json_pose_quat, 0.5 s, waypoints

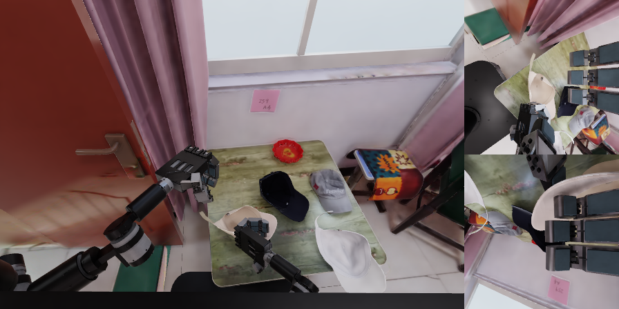R 413 -139 138, 59 -73 -36, -81 -53 -25, 0, tips -114 -75 122, -87 -82 106, -57 -91 105, -34 -107 99. L 436 81 439, -22 -15 -96, 96 12 -23, 55, tips -111 62 134, -117 124 136, -93 143 135, -69 162 127. Base. Camera 43 -2 1076, 66 1 -75, 1 -100 0
{"right": {"position": [0.413, -0.139, 0.138], "rotation": [0.173, 0.689, -0.451, 0.541], "gripper": 0.000, "thumb": [-0.114, -0.075, 0.122], "index": [-0.087, -0.082, 0.106], "middle": [-0.057, -0.091, 0.105], "ring": [-0.034, -0.107, 0.099]}, "left": {"position": [0.436, 0.081, 0.439], "rotation": [0.031, -0.650, -0.748, 0.129], "gripper": 0.055, "thumb": [-0.111, 0.062, 0.134], "index": [-0.117, 0.124, 0.136], "middle": [-0.093, 0.143, 0.135], "ring": [-0.069, 0.162, 0.127]}, "base": [0.000, 0.000, 0.000]}

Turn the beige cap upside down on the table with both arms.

{"right": {"position": [0.414, -0.140, 0.138], "rotation": [0.175, 0.688, -0.449, 0.543], "gripper": 0.017, "thumb": [-0.112, -0.071, 0.126], "index": [-0.093, -0.092, 0.123], "middle": [-0.070, -0.110, 0.122], "ring": [-0.047, -0.129, 0.115]}, "left": {"thumb": [-0.112, 0.062, 0.134], "index": [-0.118, 0.124, 0.137]}}
